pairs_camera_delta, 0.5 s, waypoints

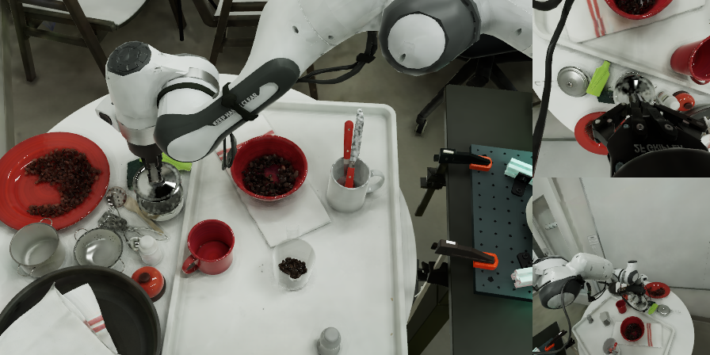R -222 -3 1215, -4 53 84, 22 83 -51, 3. Camera 1132, 0 -54 -84

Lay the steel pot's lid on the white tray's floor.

position x=+140 y=+6 z=-100 rotation rx=-0.6 ry=-9.0 rz=-14.9 grip=-3
